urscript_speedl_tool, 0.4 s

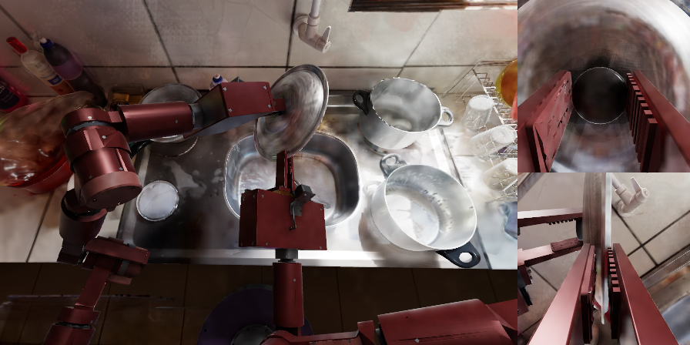R 46 394 180, 2 -2 100, 77 64 0, 6. L 25 372 282, 75 48 46, 62 -75 -23, 28. Base. Camera 696, -1 93 37, 100 1 0

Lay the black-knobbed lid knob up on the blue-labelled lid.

speedl(in_tool([0.008, -0.012, -0.022, 0.01, 0.00, -0.01]), a=5) # right
rq_move(167) # right
speedl(in_tool([0.000, 0.000, 0.000, 0.00, 0.00, 0.00]), a=5) # left
rq_move(255) # left
set_base([0.000, 0.000, 0.000])
